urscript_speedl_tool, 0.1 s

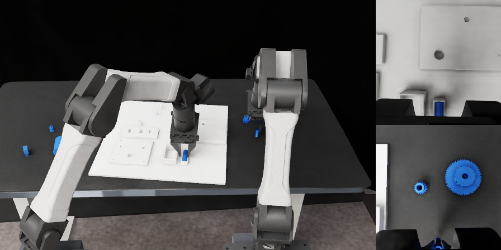R 213 740 984, 3 92 39, 100 1 -8, 9. L -12 745 878, 2 93 36, 99 1 -10, 21. Camera 776, 0 59 81, 100 0 0

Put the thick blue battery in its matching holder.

speedl(in_tool([0.016, -0.086, -0.072, 0.08, 0.13, -0.16]), a=5) # right
rq_move(255) # right
speedl(in_tool([0.053, -0.103, -0.199, -0.16, 0.26, -0.06]), a=5) # left
rq_move(186) # left
